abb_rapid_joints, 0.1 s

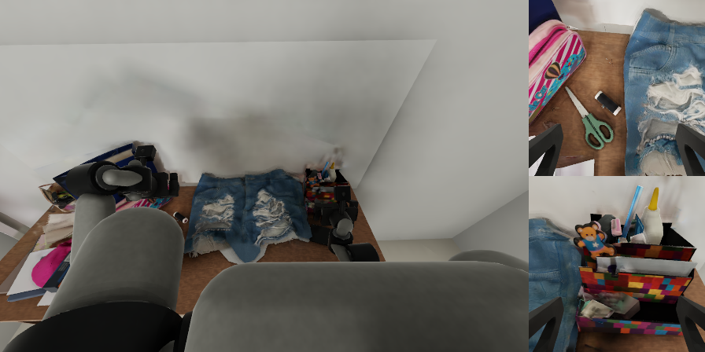R joints 44 16 -6 -140 -4 24 5, 453 -169 140, 94 -2 -34, 0 -100 6, 89. L joints 17 31 41 -140 64 90 20, 433 375 236, 58 8 -81, 13 -99 -1, 89. Torso joints 704. Base. Camera 62 60 674, 69 0 -72, 0 -100 -1
T_ROB_R: MoveAbsJ [44.1,16.5,-6.0,-140.5,-4.2,23.6,4.9], vmax, fine, tool0;
T_ROB_R: g_MoveTo 89.1;
T_ROB_L: MoveAbsJ [16.9,31.4,40.9,-139.7,64.1,89.5,19.5], vmax, fine, tool0;
T_ROB_L: g_MoveTo 88.9;
Set_torso [704.0];
Set_base [0.0,0.0,0.0];

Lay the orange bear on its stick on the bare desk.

Set_base [7.2,-1.7,0.0];
